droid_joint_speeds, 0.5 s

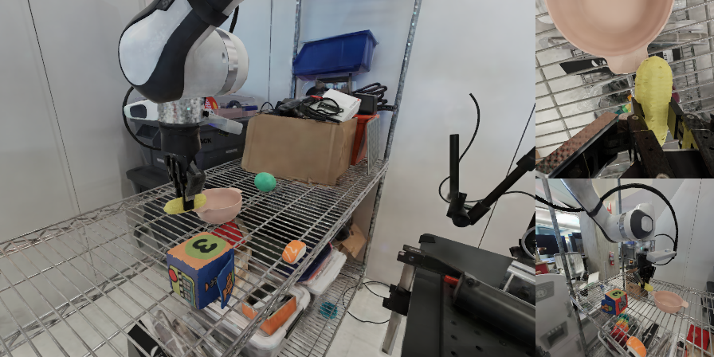R joints 5 60 -6 -67 5 130 -77, 771 17 92, 4 -1 -100, -97 25 -4, 27. Camera 354 333 345, 52 -77 -37, -82 -57 4

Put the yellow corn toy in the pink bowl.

[-0.15, 0.35, -0.13, 0.55, 0.12, -0.19, 0.60, 0.99]
